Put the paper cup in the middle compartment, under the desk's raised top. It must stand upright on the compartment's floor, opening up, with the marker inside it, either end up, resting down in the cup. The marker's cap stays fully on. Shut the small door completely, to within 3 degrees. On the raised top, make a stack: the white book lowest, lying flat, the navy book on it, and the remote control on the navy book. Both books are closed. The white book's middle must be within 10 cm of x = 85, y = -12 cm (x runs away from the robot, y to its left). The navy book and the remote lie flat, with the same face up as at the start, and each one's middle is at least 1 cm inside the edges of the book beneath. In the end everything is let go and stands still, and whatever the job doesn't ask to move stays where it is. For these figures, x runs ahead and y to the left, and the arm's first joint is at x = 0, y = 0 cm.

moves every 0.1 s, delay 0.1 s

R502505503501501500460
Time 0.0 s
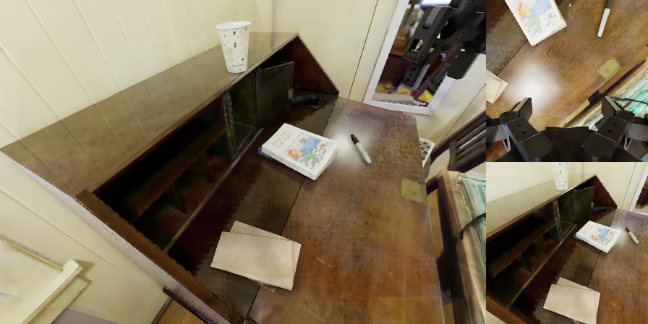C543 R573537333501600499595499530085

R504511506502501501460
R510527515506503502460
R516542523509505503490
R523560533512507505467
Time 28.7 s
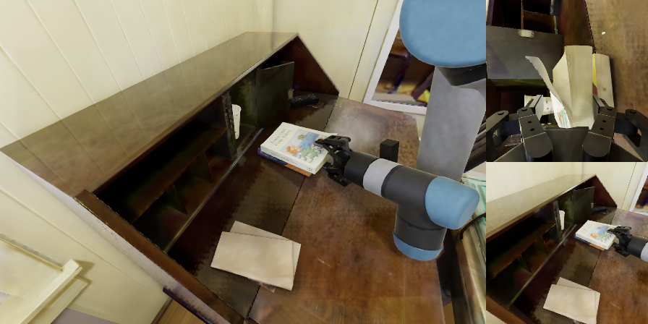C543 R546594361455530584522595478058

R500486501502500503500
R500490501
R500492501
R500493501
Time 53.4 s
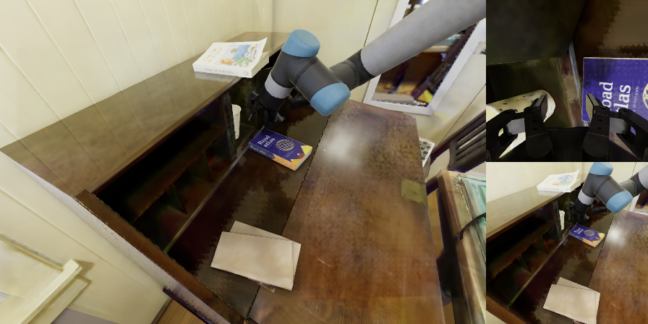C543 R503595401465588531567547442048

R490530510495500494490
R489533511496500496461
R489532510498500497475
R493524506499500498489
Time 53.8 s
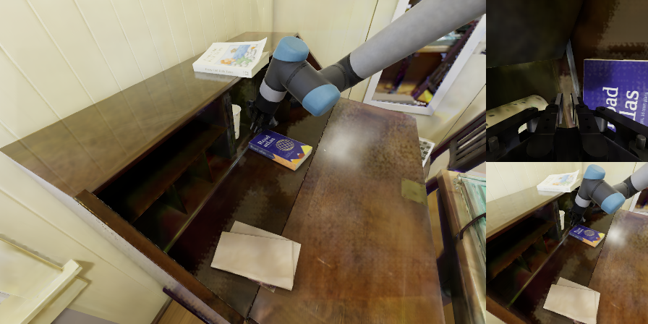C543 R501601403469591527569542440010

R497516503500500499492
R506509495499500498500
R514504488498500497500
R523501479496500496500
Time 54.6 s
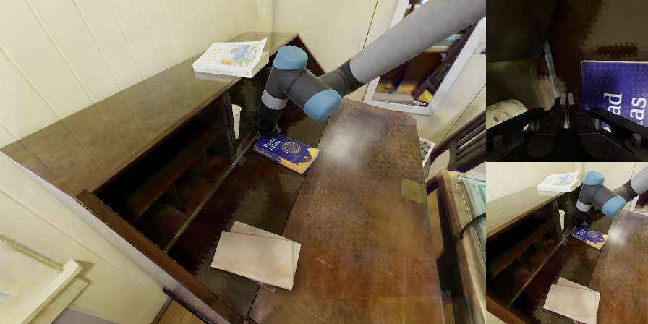C543 R506606398474594523571534439001

R544495463493500492499
R542495465493500493499
R540494467494500493499
R531493475495501495499
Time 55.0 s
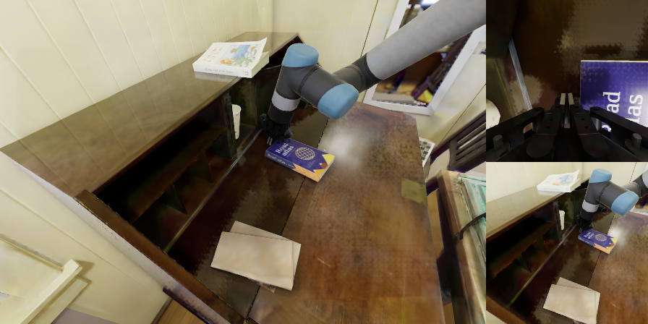C543 R516606390481597517574525437001

R522491482497501497499
R514481489
R508471494
R513466493503503502499
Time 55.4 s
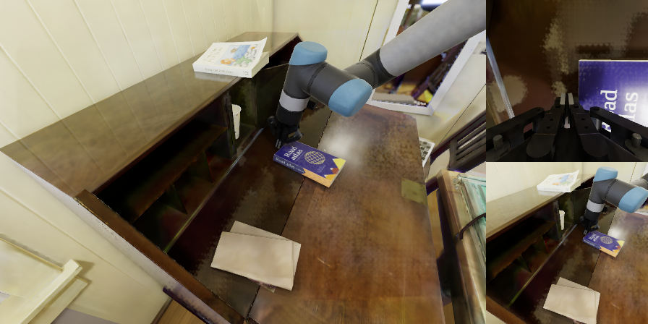C543 R522605385485598513574520436001

R519464491506507505499
R539470481514515511499
R557476472521522517499
R575480463528530522499
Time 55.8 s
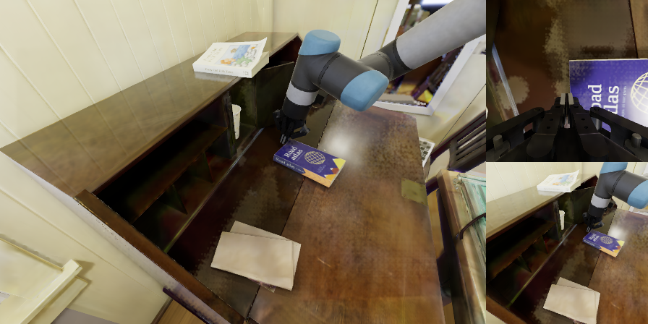C543 R526599382482597518570525433001

R588482456533535526499
R593485452534536527499
R594487449533535528499
R584494451528529524499
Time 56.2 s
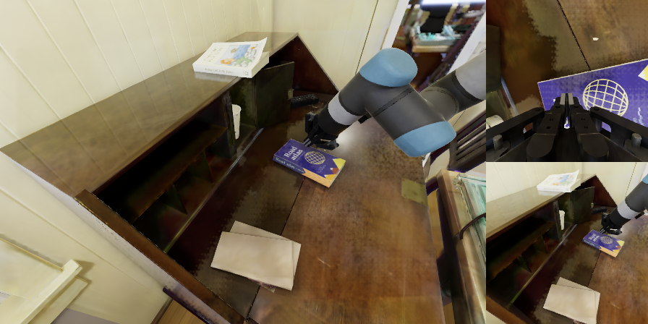C543 R545597374474585545545552428001

R574500453523523521499
R559504460516517516499
R545505467511512511499
R529503478507507507499
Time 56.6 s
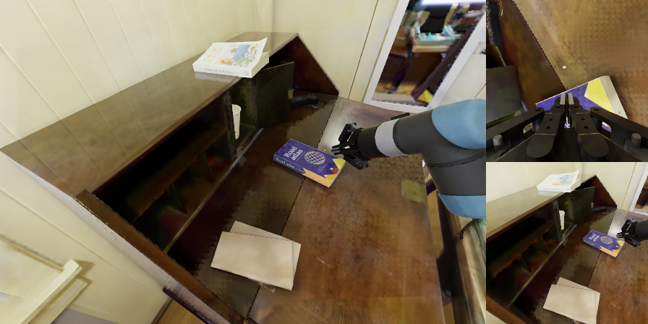C543 R562597364471569566520572433001

R518501486504504504499
R510500493502502502499
R506500496
R503500498
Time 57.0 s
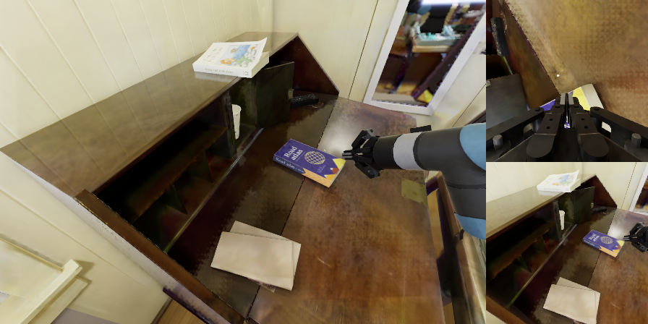C543 R567598360471565570514575436001

R502500499
hold
hold
hold
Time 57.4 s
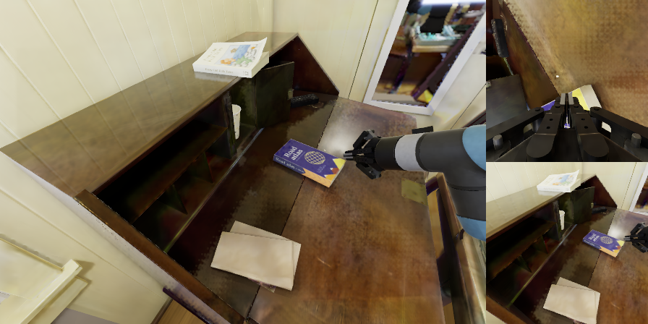C543 R567598359471565570514576436001

hold
hold
hold
R501504500500500500540
R502509499500500500540
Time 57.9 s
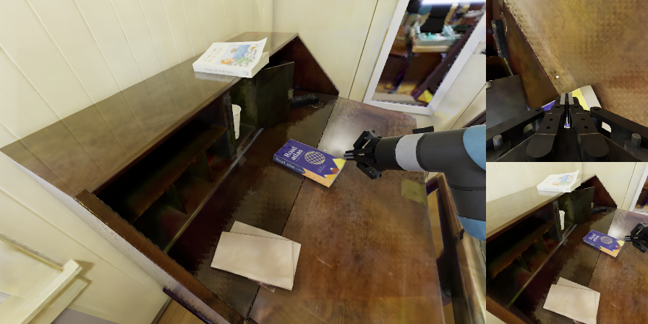C543 R568598359472565571513576436001

R503516498500500500540
R504521497500500500540
R503523497500500501540
R502524497500500501534
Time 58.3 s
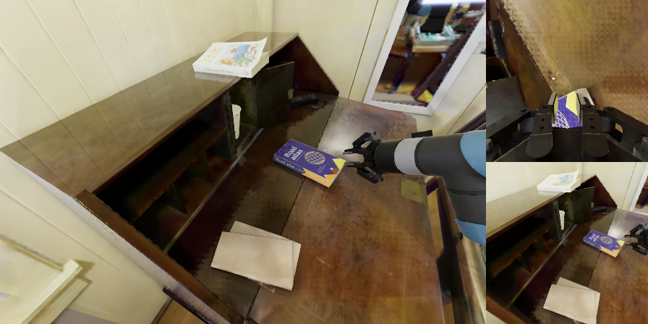C543 R568601359472565571513576436031

R498521496500500500520
R493517495500500500517
R488512496500500500511
R484508497
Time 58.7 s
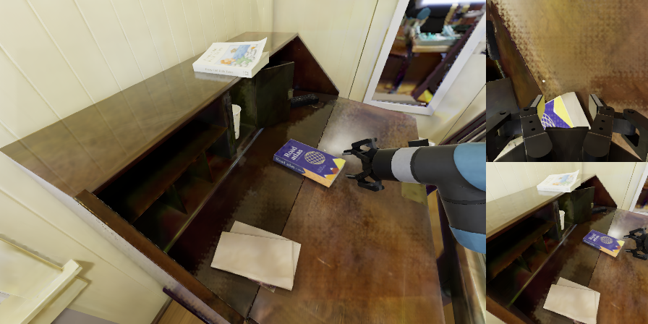C543 R568606358472565570513575436057

R481505499
R479502501
R478499502
R478495504
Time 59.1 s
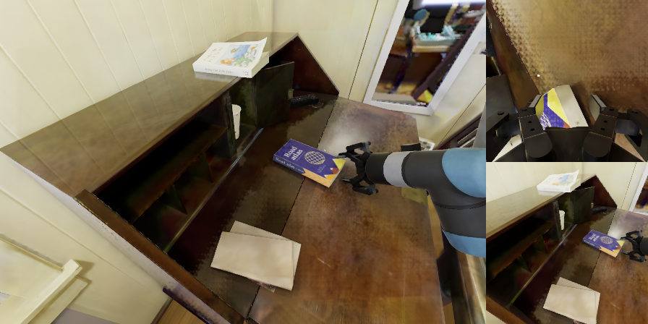C543 R565608357472565570513575435058

R478489505502499500500
R479483507503499500500
R475479511508495499500
R472476515512493498500
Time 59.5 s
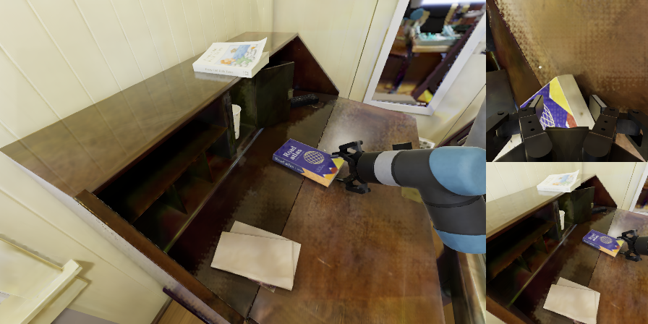C543 R560607358472565570514575436058

R469475518515488498500
R467475520517485499500
R467477521517481502500
R468480521515477504500
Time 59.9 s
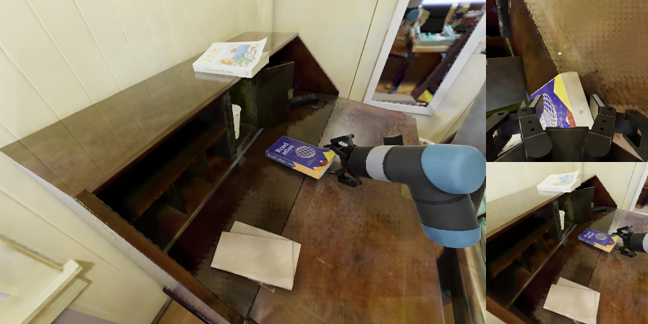C543 R553602362467558574520581445058

R469483522514475505500
R470485522513473506500
R471486521512472507500
R471486521512472507500
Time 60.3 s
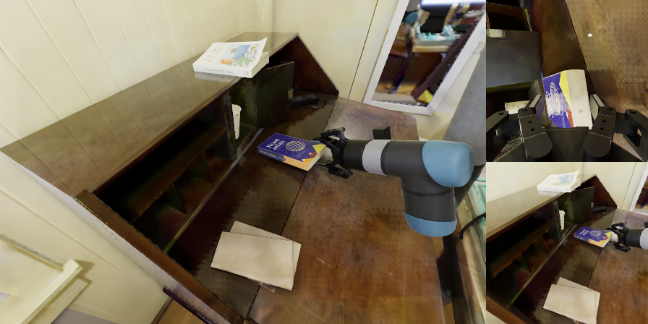C543 R546598367450548572526588459058

R474488519510476507500
R476490518509481506500
R479493517507487506500
R481496516506492505500
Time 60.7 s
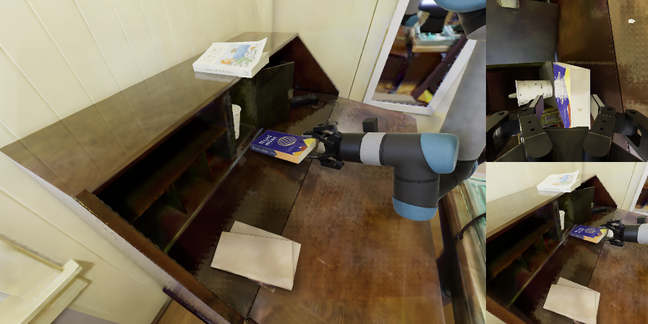C543 R539595371434539564528592472058

R484497514505496504500
R486498513504498504500
R489499509503499503500
R492499506502499502500
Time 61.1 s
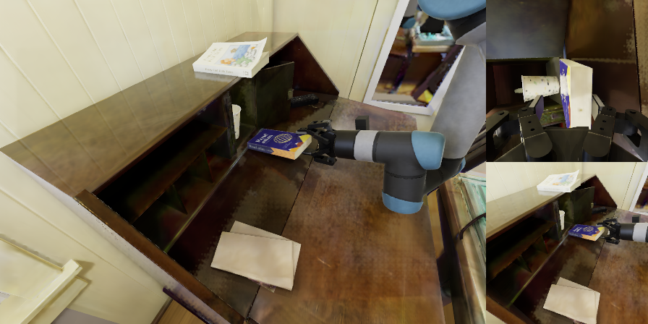C543 R535595375429534562526594477058

R495500503
R497500501
R498500500
hold
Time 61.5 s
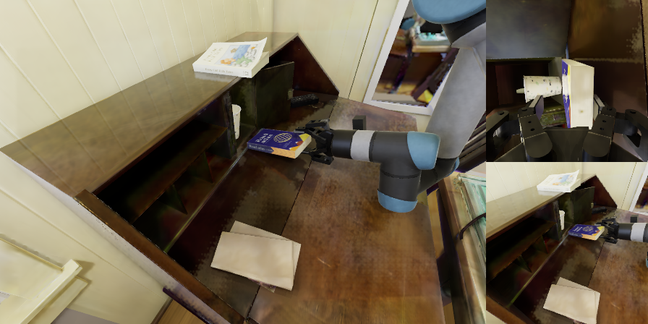C543 R534595376429533562524594478058

hold
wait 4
R500500500500500500460
R500499500500500500460
R500499500500500500460
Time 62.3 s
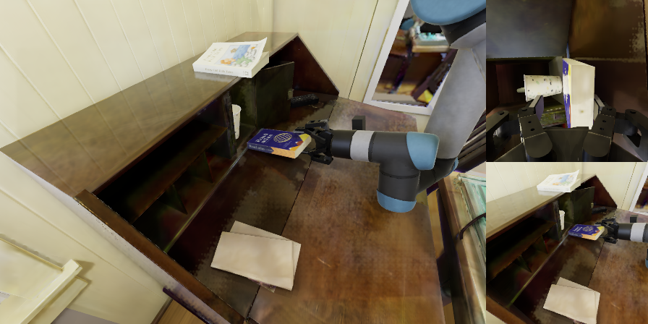C543 R534595376428532562524595479058

hold
R500500500500500500460
R500500500500500500466
R500500500500500500476
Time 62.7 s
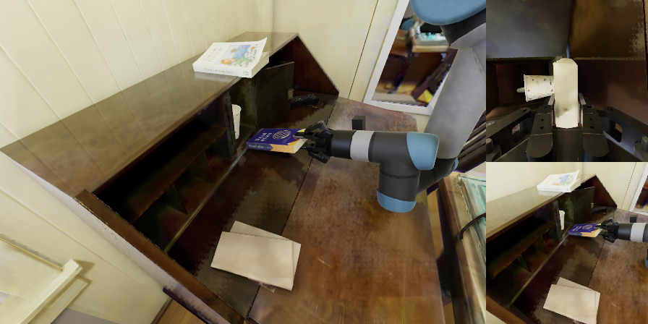C543 R534595376428532562524595479024

R500499500500500500476
R502494499502500502476
R503488498503500503490
R508473496507500507490
R512461494510500511490
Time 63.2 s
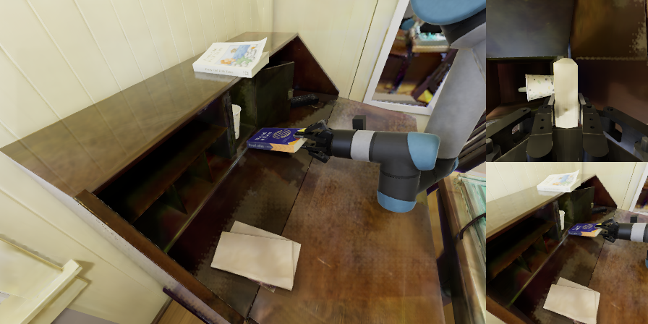C543 R534593376428531562523595480024

R522446489513500514490
R530435484515500517490
R535422483514500516490
R536412482513499515490
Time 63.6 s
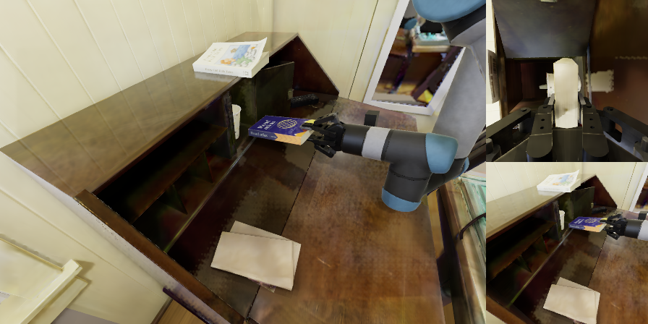C543 R538583373425518564513598488024

R529403488510498511490
R522396493508496508490
R516392497506495505490
R512389500504495504490
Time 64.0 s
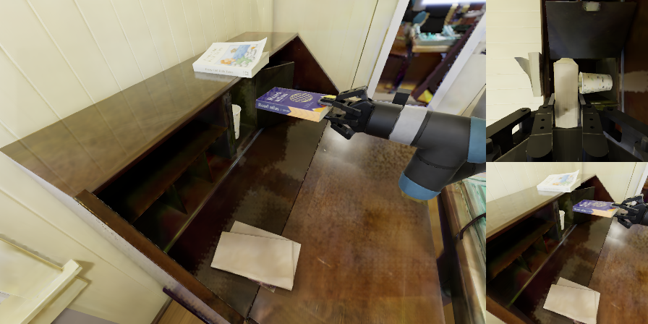C543 R545561371423505564503600497024

R506394503503494503490
R501400506502494502490
R485419517502494502490
R471436527502494501490
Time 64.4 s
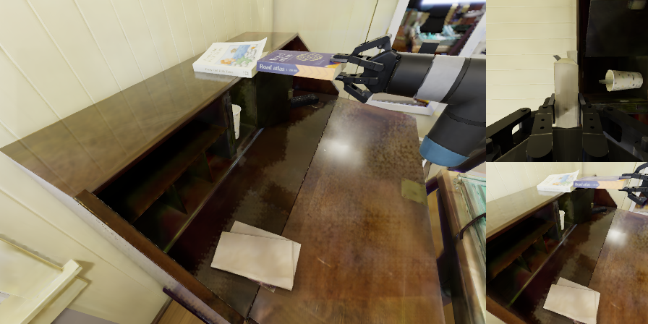C543 R546537372420501560501600499024

R452457540501493501490
R437472550501492501490
R426484557501492501490
R420492561501492500490
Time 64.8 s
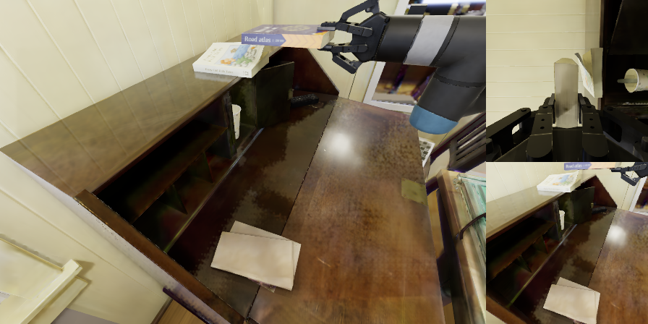C543 R537525380416500555500600500024

R425502558500493500490
R431509553500494500490
R448523540500496500490
R462534529
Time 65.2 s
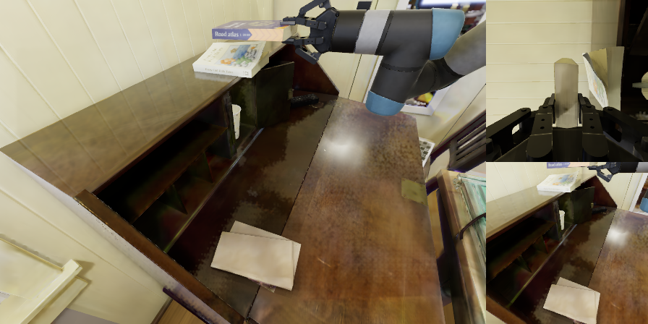C543 R519524394413500549500600500024

R477540518
R486541510
R493535506
R497529503
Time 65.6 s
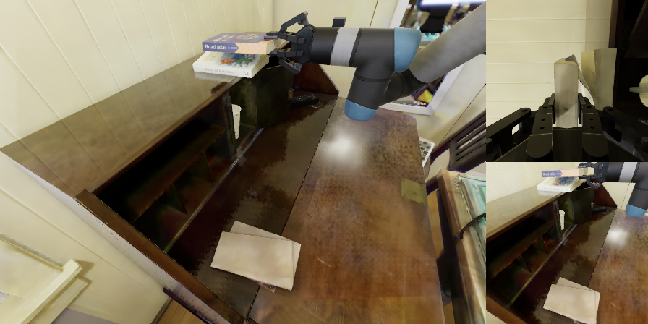C543 R512533399412500548500600500024

R499520502
R500513502
R500508501
R500505501
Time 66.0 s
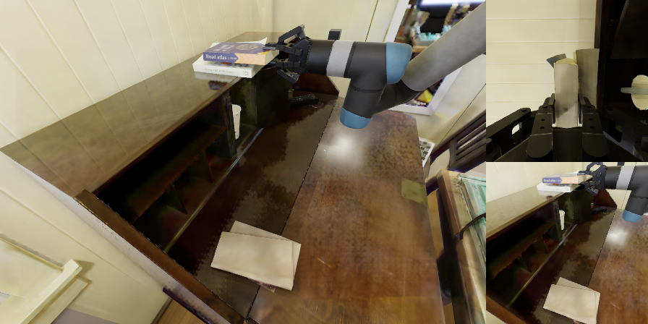C543 R511538399412500548500600500024

R500503501
hold
hold
hold
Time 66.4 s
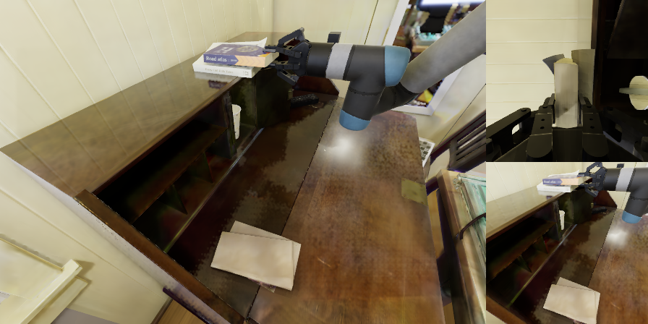C543 R511539399412500548500600501024

hold
hold
R500499500500499500540
R500499500500499500540
R500499500500499500540
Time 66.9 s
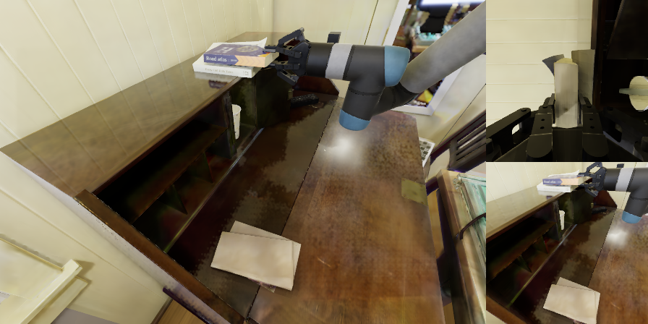C543 R511539400412500548500600500024

R500499500500500500540
R507499496500500500540
R513499493500500500540
R529499484500500500529
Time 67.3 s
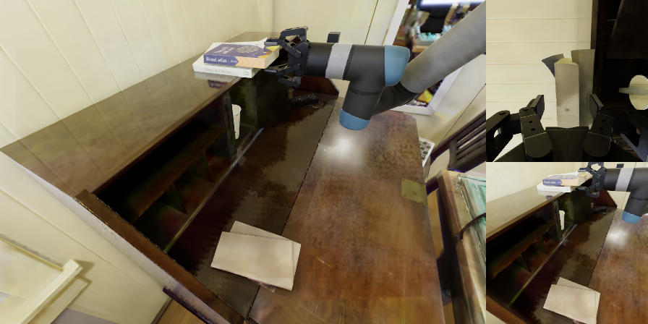C543 R511539399412500548500600500060

R544497476500500500521
R553501482500498498519
R557505491499497496509
R557515517498493492500
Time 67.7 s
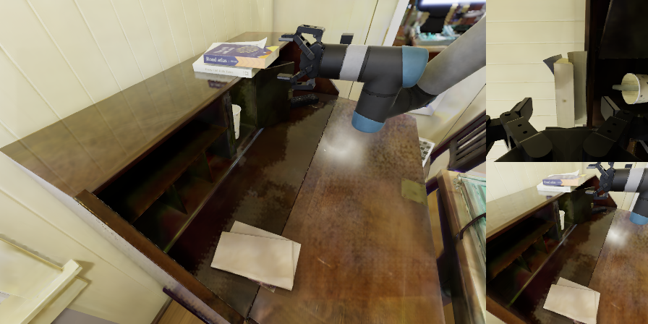C543 R520540396412501547501600499084

R557524539497490488500
R557532559496486485500
R559537572495484483500
R559538579494483482500
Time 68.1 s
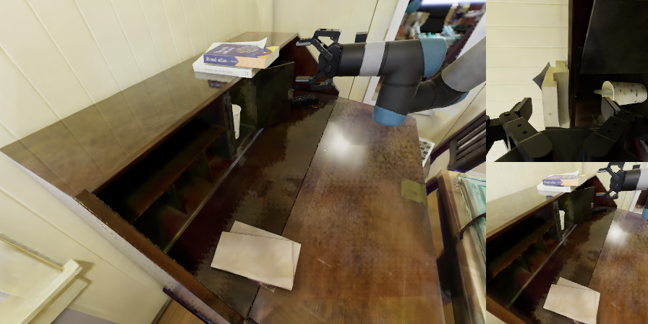C543 R533546404409511540511599497085

R558540581494483483500
R556540580494483483500
R553539579494483483500
R537541577495482484500
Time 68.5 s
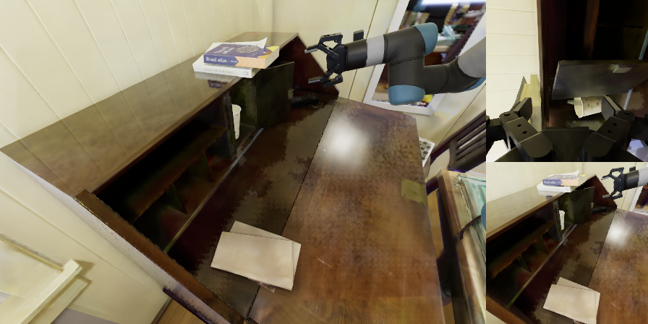C543 R545557423408527527526596494085

R521545576496480483500
R494547569497479485500
R470551562497478486500
R457548545498480489500
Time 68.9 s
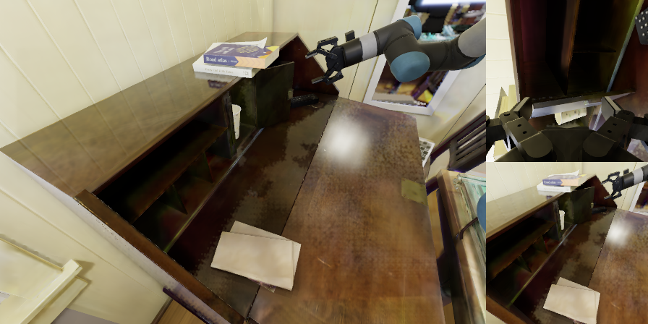C543 R551566440409539513539592495085

R451544529499482492500
R457536504499487494500
R465531485500491497500
R475524477500494498500
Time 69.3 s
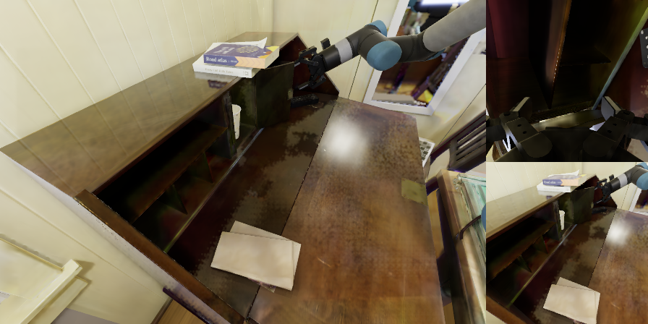C543 R540576448411546499546589500085

R482519475500496499500
R489514480
R493510486
R496506491
